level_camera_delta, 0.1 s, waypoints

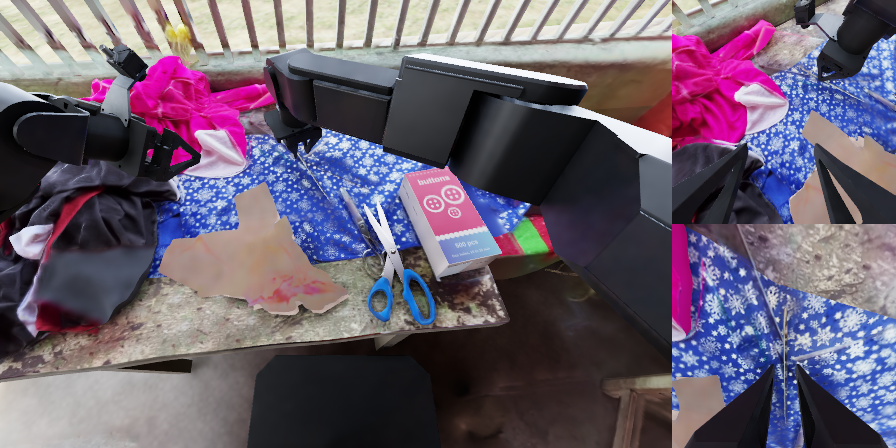R -75 410 414, -5 100 8, 87 0 49, 25. L -249 305 311, 30 76 57, 88 1 -47, 73. Base. Camera 627, 0 86 50, 100 0 0

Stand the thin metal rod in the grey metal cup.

R500513499499501500501 L500500500500501500501 B500500500
